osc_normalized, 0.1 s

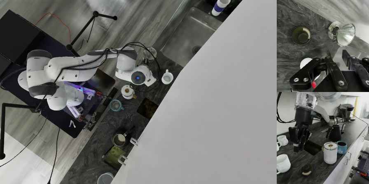R 385 458 208, -11 46 -88, -41 79 46, 32. Camera 539 140 1327, -10 13 -99, 83 55 -1

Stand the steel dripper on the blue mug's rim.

[-0.021, 0.084, -0.102, 0.013, 0.038, 0.028, 0.17]
